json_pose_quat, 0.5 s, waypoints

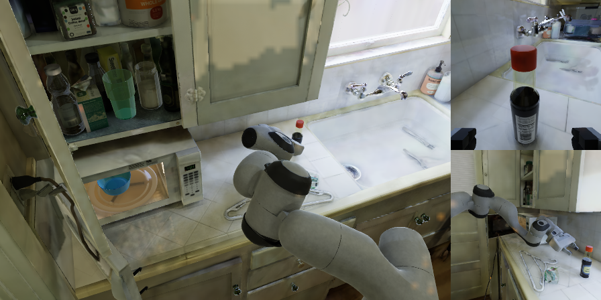R 633 -327 126, 8 -85 -53, -100 -10 0, 77. Camera -38 544 1033, 57 -47 -67, -63 -77 0
{"arm": {"position": [0.633, -0.327, 0.126], "rotation": [0.326, 0.647, -0.587, 0.360], "gripper": 0.077}}

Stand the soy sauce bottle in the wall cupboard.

{"arm": {"position": [0.636, -0.335, 0.120], "rotation": [0.326, 0.645, -0.594, 0.354], "gripper": 0.078}}
